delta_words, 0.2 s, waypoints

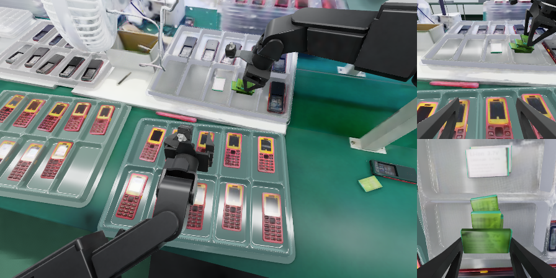R 132 424 459, -17 97 18, 27 -12 95, 55. L -35 420 257, 16 26 95, 99 0 -17, 70. Base. Camera 529, 0 86 50, 100 0 0

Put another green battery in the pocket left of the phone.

R right 1 tipaway 0 close 41 L right 0 tipaway 0 open 1
